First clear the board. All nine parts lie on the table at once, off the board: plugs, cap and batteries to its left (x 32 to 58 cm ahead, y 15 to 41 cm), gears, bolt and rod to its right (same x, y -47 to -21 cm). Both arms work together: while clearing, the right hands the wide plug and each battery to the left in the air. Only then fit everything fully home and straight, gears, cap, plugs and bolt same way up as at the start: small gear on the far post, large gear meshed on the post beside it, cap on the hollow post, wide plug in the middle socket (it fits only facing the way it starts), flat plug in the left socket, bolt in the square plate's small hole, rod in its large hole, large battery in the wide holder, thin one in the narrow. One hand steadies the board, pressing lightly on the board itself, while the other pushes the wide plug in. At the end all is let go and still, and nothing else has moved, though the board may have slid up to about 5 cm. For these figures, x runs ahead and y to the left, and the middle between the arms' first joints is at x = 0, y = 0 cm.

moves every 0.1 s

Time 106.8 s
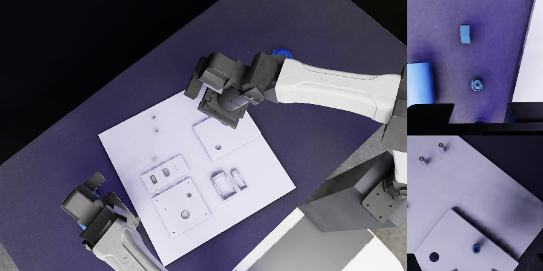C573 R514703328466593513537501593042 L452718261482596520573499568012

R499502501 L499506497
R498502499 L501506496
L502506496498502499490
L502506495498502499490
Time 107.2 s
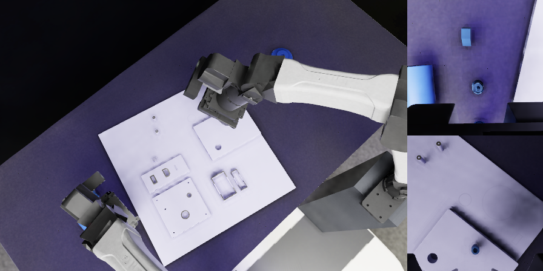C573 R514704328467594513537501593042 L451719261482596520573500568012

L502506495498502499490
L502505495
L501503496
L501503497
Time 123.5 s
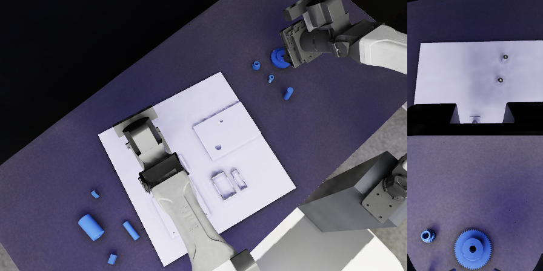C573 R559707375465579550582500557047 L468709303471582549586500550011

L497513497499497499490
L497513497499497499490
L498512497
L498507498
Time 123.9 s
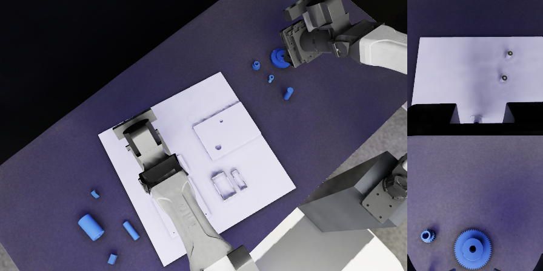C573 R559707375465579550582500557047 L468712302471583547585500552011

L498501500
L499498501
L499498501
hold
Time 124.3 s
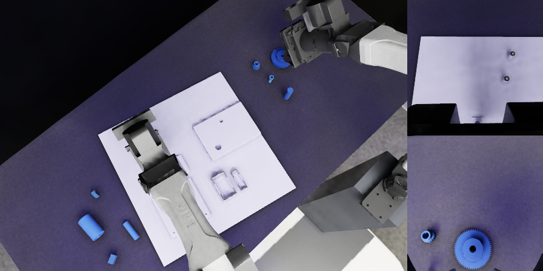C573 R559707375465579550582500557047 L467713302471583547585500553011

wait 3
L499499499
L499499499
hold
hold
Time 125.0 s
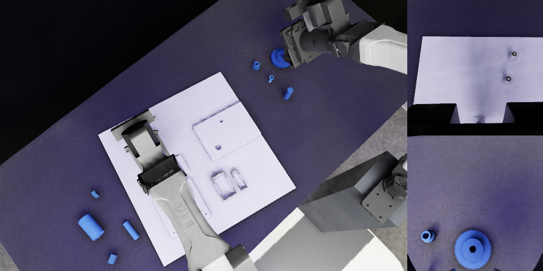C573 R559707375465579550582500557047 L467713302470583547585500553011

hold
L501501500
L501504499499501499490
L501506499
L501508499498500499490
L501509499
L501508499
L501507499
L501506499
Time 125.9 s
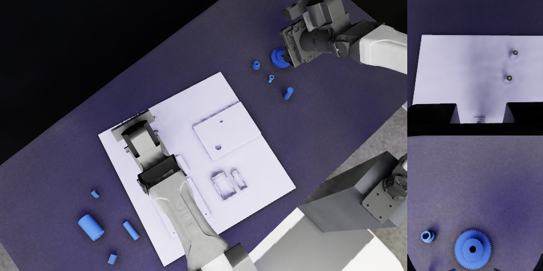C573 R559707375465579550582500557047 L467714302471583547585500553011

L501506499
L501506499
L500505500
L500505501
L500505502500500500490
L499505502
L499505501
L500502501
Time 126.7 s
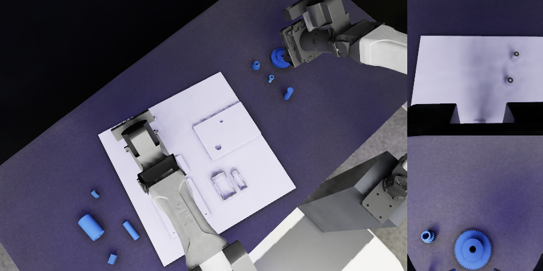C573 R559707375465579550582500557047 L466715303470583547585500553011

L500502501
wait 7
L500505501
L500509501498501499490
R495508505 L500509501496501497490
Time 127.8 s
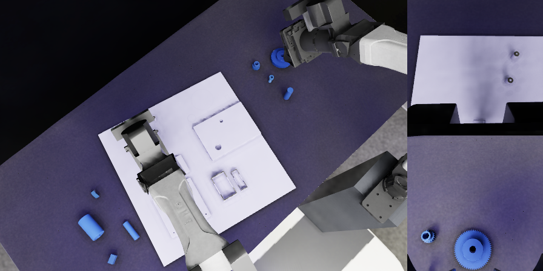C573 R559707375465579550582500557047 L466715303471583547585500553011

R491516510 L500509501493501496490
R488521513 L500509501492501495490
R489522513 L500509500491501495490
R491515511 L501509500492501495490
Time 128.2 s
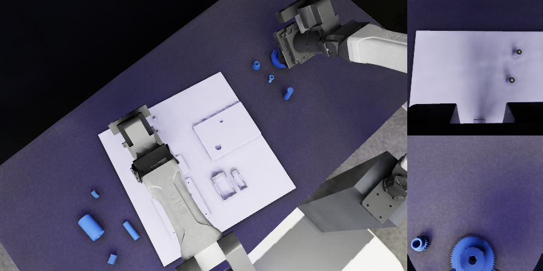C573 R557714377466581548582500557047 L466715303475589539585500553011

R491509511503500502500 L501509500492501495490
R492504509503500502500 L501507500494501496490
R493502508503500502500 L501504500496501498490
R495501506 L501504500
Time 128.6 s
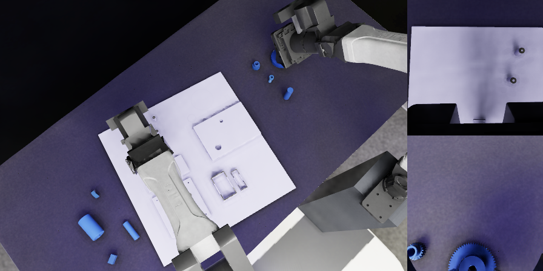C573 R556717379466580549582500557047 L466715303478592534585500553011

R496500504 L500504500
R496500503 L500504500
R497500502 L500504501
R497501502 L500504501
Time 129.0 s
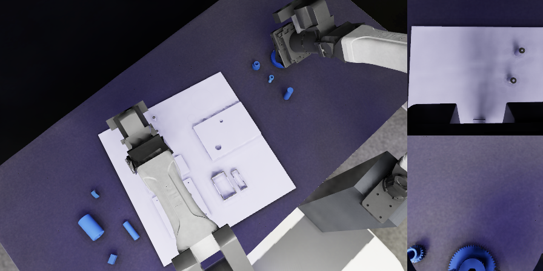C573 R556716380465579550582500557047 L466715303479592534585500553011

R497500501 L500504501
R498501500 L500504501
L500504501
L500504501
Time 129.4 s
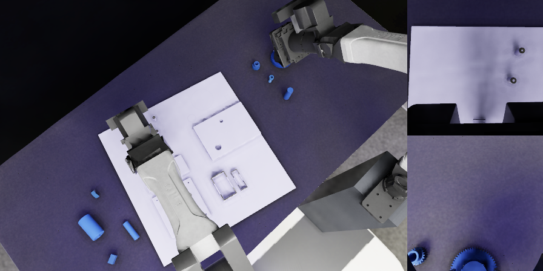C573 R555716380464579551582500557047 L466715303479592534585500553011

L500504501
L500504501
L500504501
L500504501
L500504501
L500504500
L500504501
R501501499499500500460 L500504501500501500527
R501501499499500500460 L500504501500501500527
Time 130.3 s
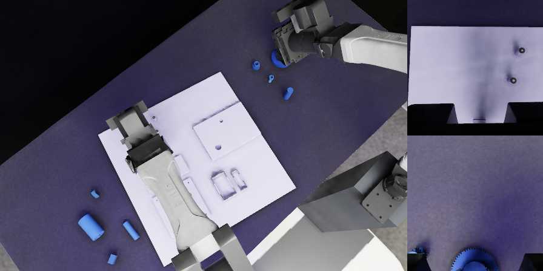C573 R555716380464579551582500557033 L466715303479592534585500553013

R501501499500500500467 L500504500500501500524
R501501499499500500471 L500497501
R501501499499500500471 L500482502
R501501499499500500471 L500473502
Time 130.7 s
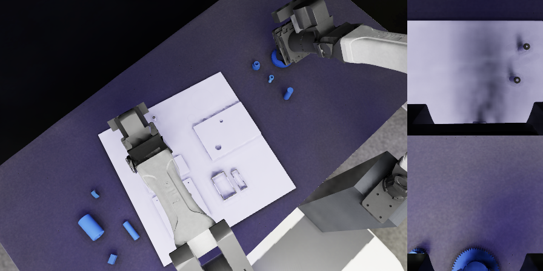C573 R555716380464578551582500557030 L466718302480593532585500553036

R501477499 L500464501
R501453499 L499455501
R500441499 L500451501
R499432500 L502449499
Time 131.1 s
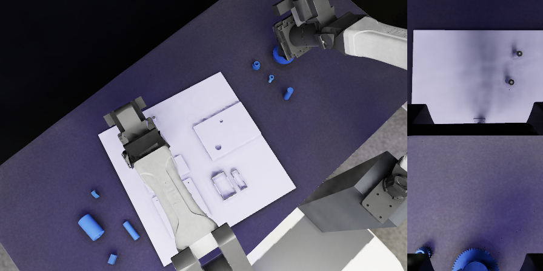C573 R554709381466580549582500557030 L466712303480593532585500553036

R489444490503493503490 L492451483501498500525
R480462480503487503490 L482455467500496499525
R459481463503475503490 L467467446498492498513
R438488450504464505490 L456475434498490498500
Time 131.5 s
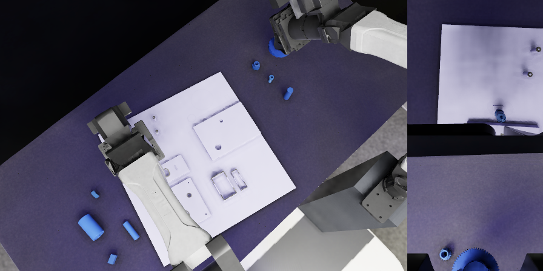C573 R547699376458577547575501567030 L458706294479594527581501558062

R426488444505456507490 L453482430498490498500
R422488444507454509490 L457489430498492497500
R423488449507459510490 L461492434498493497500
R422490453507464510490 L462493437498494497500
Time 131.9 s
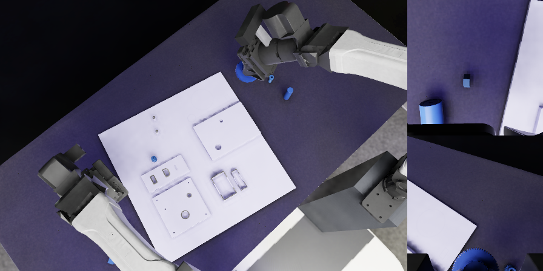C573 R524699357437574526540502592030 L440707270479596519572502569062

R420490455505475508490 L469494448499497498500
R419487456504486507490 L476495460
R419484456504494506490 L488494481501503499500
R422484458503499505490 L498491497502504499500
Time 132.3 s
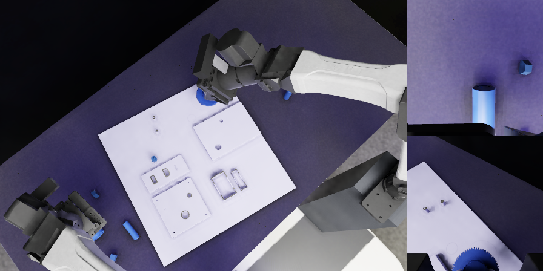C573 R497698340430570514521501598030 L432709255480597515569503573062

R427488460502503503490 L503488506503504500500
R432493461500505501490 L504487507504503500500
R443505466500506499490 L504487507503502501500
R451516468499505498490 L503487506503502501500
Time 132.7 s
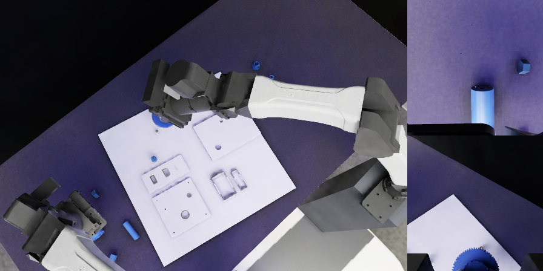C573 R474696326426566514519501598030 L432709256481597516570502572062

R475526483499505496490 L503487505503502501500
R493531496499505496490 L501488504503501501500
R505526503500504496490 L500488503
R505517510501504499490 L499489501
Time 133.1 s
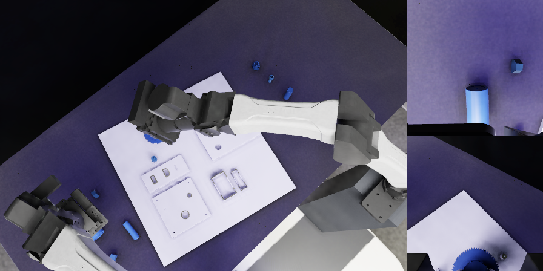C573 R468705319429569514521501598030 L433709257482597518571500571062

R501511509501503501490 L498491500
R499508508 L498494500
R499504507 L499498500
R499502507
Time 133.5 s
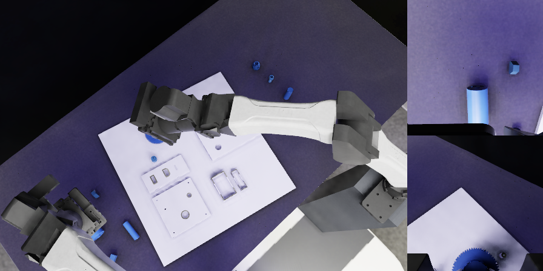C573 R468707319429569515521501598030 L432706257480596519571500571062

R500502507 L500502499
R500502507 L500502499
R500502507
R501503506 L500502499
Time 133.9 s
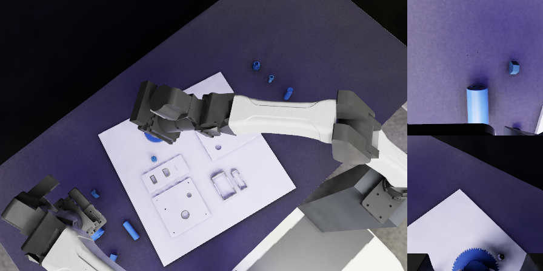C573 R467707320428568516522501597030 L432706257480596519571500571062

R501503504 L500502499
R501502501 L500502499
L500502499
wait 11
R499501499
R499502499
R499505500
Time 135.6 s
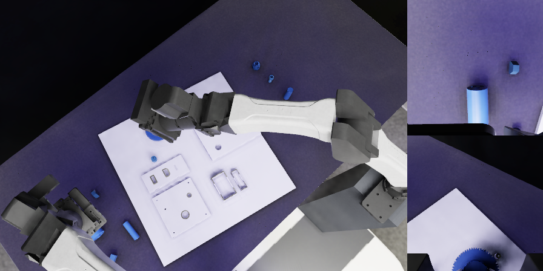C573 R468708321429568517523500597030 L432706257480596519571500571062

R500508500500500499490
R500511500
R501513500499500498490
R501510500
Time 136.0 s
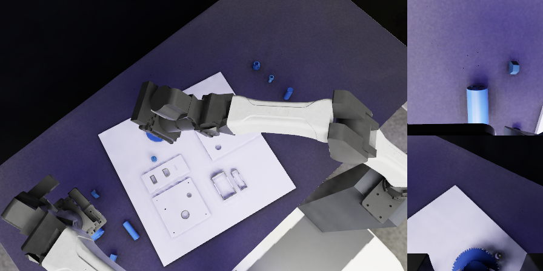C573 R468711321429569517523501597030 L432706257480596519571500571062

R501506500
R502504499
R502504499
R502504499
R502503498
R501503499
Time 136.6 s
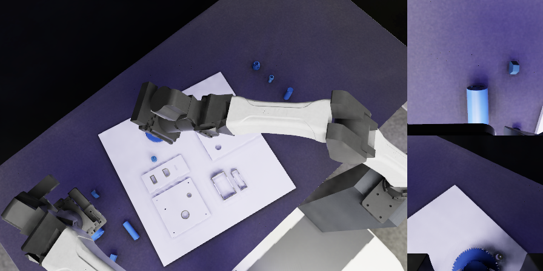C573 R467711322429569517523501597030 L432706257480596519571500571062

R501502500
R500502500
R500500500500500500490
R499499500
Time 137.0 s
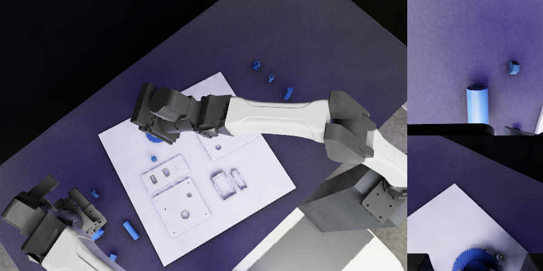C573 R467713322429569516523501597030 L432706257480596519571500571062

R499498500
R499497500
R499497501
R499497501
R499497500
R499497500
R499497500
R499497501
R499497500
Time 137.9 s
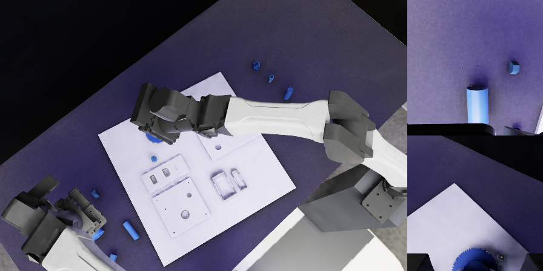C573 R467713322430569516523501597030 L432706257481596519571500571062

R499497500
R499497500
R499497501
R499497500
R499497500
R499497500
R499497501
R499497501
R499498500
R499498500
R499498500
R499498500
R499498500
R499498501
R499498501
R499498500
hold
R499500500
R499501501
R500503501
R500505501
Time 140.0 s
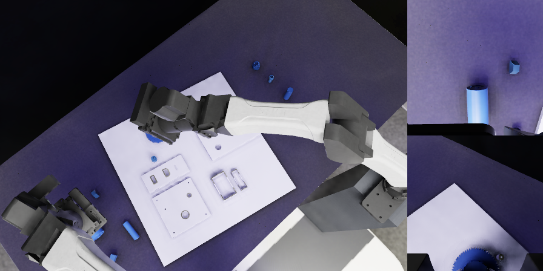C573 R467713322430569516523501597030 L432706257481596519571500571062

R500507500
R500509500
R500512500500500499490
R500514500500500497490
R500514500500500496490
R500513500499500495490
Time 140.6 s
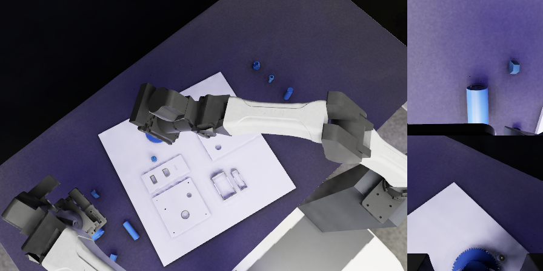C573 R467714322431570516524501597030 L432706257481596519571500571062

R500511501499500495490 L497509503
R500508500499500495490 L494519507
R500508500499499495490 L492525508
R500508500499499495490 L492527508500499501500
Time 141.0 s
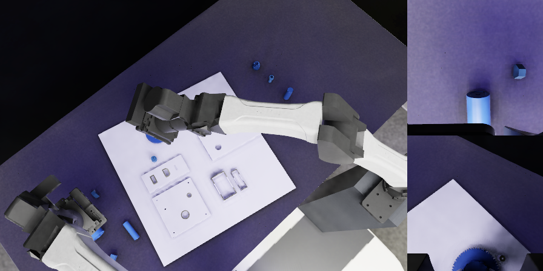C573 R467714322434573515524501597030 L431712258482597518571500571062

R500507500499500495490 L493520508
R500506500499500495490 L494514508
R500504500499500496490 L494507508
R501503500 L496504507
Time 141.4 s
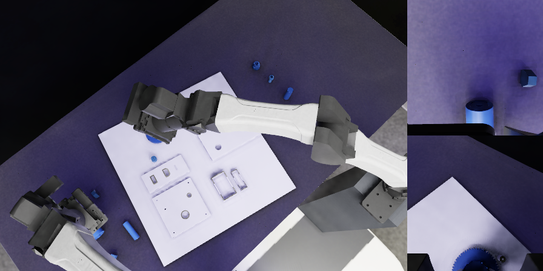C573 R467714322437576515524501597030 L430717259482597519571500571062

R501503500 L497502506
R500504500 L498502504
R500504500 L499501504
R500505500 L500501504
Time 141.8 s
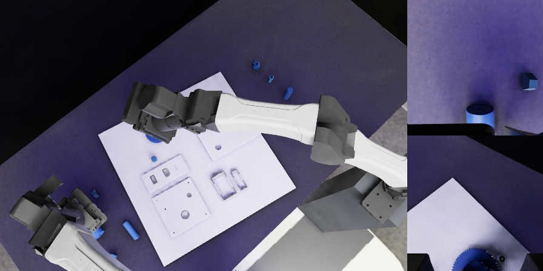C573 R467713322437576515524501597030 L430717259481596519571500571062

R500506500 L500501503
R500506500 L500501503
R500506500 L500501503
R500504500 L501501502
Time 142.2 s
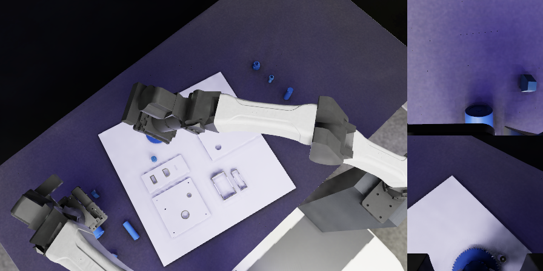C573 R467715322438577515524501597030 L429717260480596519570500571062

hold
hold
hold
hold
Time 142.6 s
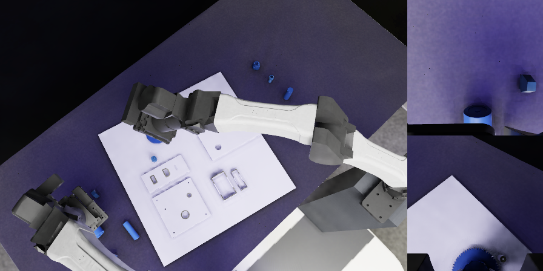C573 R467715322438577515524501597030 L430718260480596519570500571062

L500499500500500500460
L500499500500500500460
L500499500500500500460
L500499500500500500471
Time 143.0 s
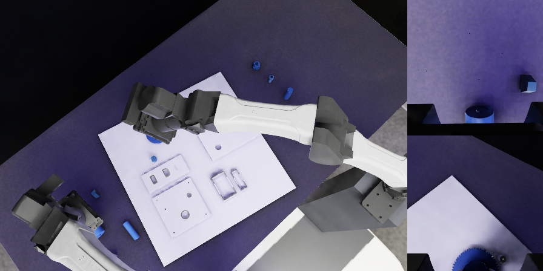C573 R467715322438577515524501597030 L430718260480596519570500571029

L500499500500500500471
L500499500500500500471
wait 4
R500500500500500500528
R500500500500500500528
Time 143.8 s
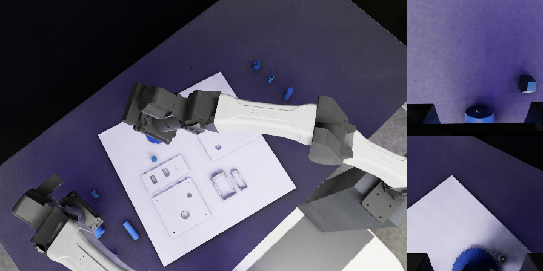C573 R467715322438577515524501597040 L430718260480596519570500571029

R500500500500500500527 L500475500
R500500500500500500506 L500452500
R500488500 L500447500
R500477500 L501454500
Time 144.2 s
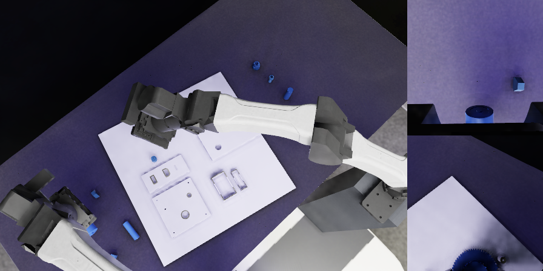C573 R466714322437576515524501597056 L428708261479596520570501571029

R502468499 L532473503497506497490
R505465499 L558482508495511494490
R513454508501502501500 L579485517494517494490
R520446517501503503500 L587484524495520496490
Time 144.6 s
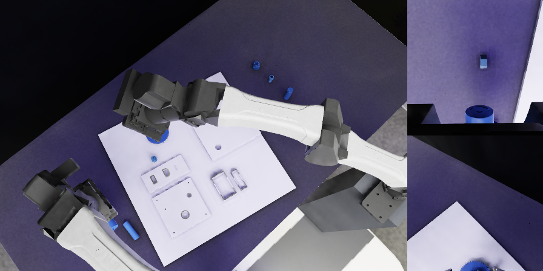C573 R463700323432572516524501597056 L445706265488598515578500563029

R538460537500508501500 L585484525497518498490
R546461558501512502500 L581486522498513499490
R554464570502515504500 L578488521500506501490
R553466572503516507500 L577489521
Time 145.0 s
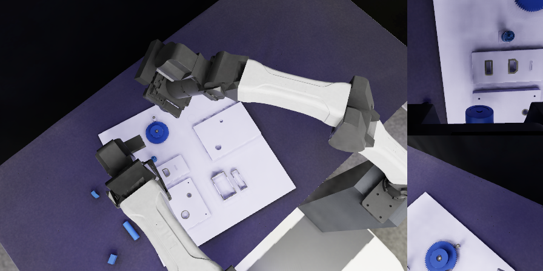C573 R478696340438574524536501593056 L474705273495599511588499547029

R557474562503515507488 L576489524503497502490
R557478551504514507488 L575489527505495503490
R561481543504513507495 L574490528506494502490
R563483539505513507505 L576492527505493502490
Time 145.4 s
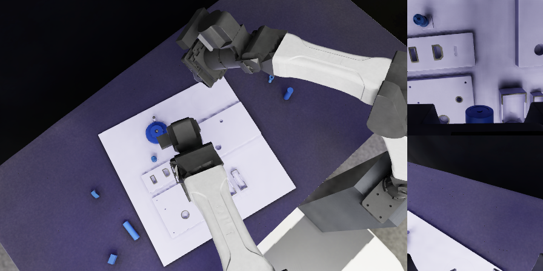C573 R500696357442574534551501586045 L501704281494599511590501544029

R567486534505513507500 L551501520505493502490
R571489532505514507500 L526510512505493502490
R575504524504514504500 L503513505504492501490
R576517517502514502500 L492511503504493502490
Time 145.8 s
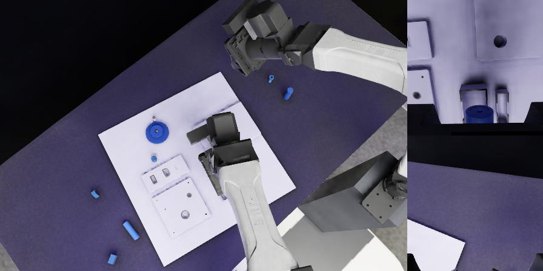C573 R525700366448574543565501576043 L513708284493599511588501547029

R563523509501511500500 L492506506504496502490
R549524503500508500500 L493505506504497502490
R525508502502504501500 L494503504503498501490
R509493501504502503500 L495502502
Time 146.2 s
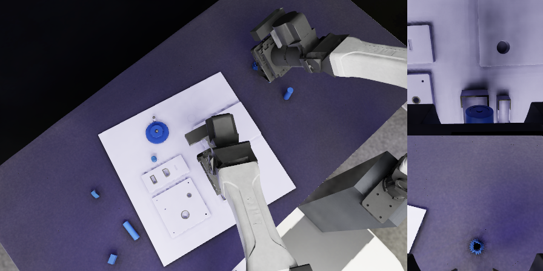C573 R541712367456578544572501570043 L513709285492599513587501548029

R499482503505500504500 L496501501
R499482502505500504500 L496501501
R501485500503500503500 L496501500
R502485499503500503500 L496501500
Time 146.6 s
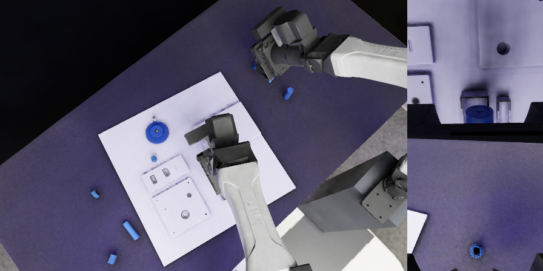C573 R540710368454576547572501570043 L512710285492599514587500549029

R502488498502500502500 L496500500
R502495498 L497499501
R502502498 L498499501
R503507497
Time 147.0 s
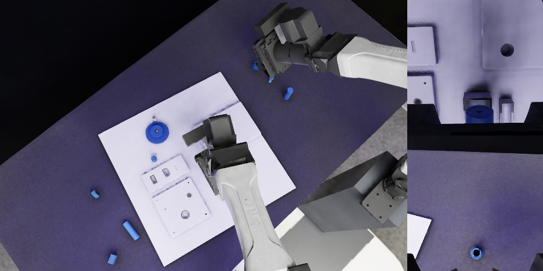C573 R540706368452573548572501570043 L512710285492599514587500550029

R502506497
R502505498
R501503499
R501503499
R501503499
R501503499
R501503499
R501503499
R501503499
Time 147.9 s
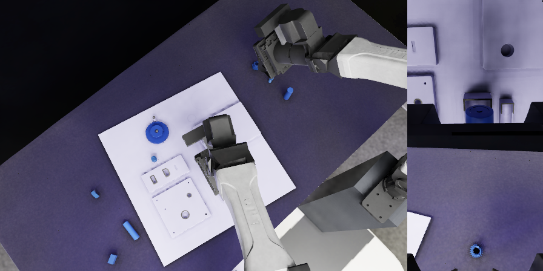C573 R540707368453574548572501570043 L511710285492599514587500550029

R501503499
R500502499
R500502500
hold
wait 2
